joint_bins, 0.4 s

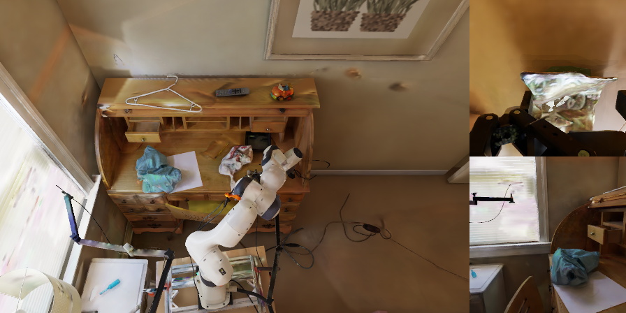R joints -57 52 18 -84 12 122 -136, 546 -388 194, 15 42 -89, -99 10 -11, 83. Camera -377 -51 1838, 56 -8 -83, -14 -99 1

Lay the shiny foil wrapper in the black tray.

128 128 128 128 128 128 128 253
